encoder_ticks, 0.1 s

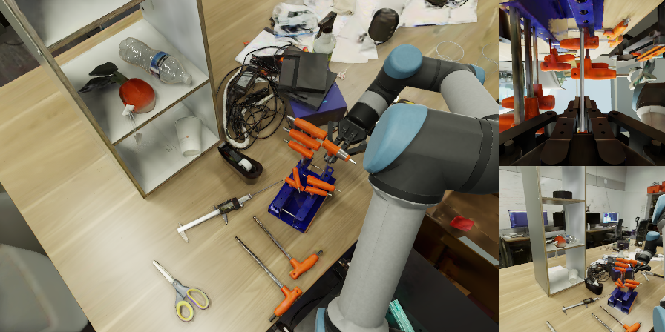R joints -236 -47 77 -45 -65 9, 443 -227 193, -15 96 -24, -99 -15 3, 5. Camera 214 228 1048, 36 -28 -89, -64 -76 -2
-632,1508,2926,1536,1304,2146,5

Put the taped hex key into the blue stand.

-656,1633,2824,1703,1290,1994,0
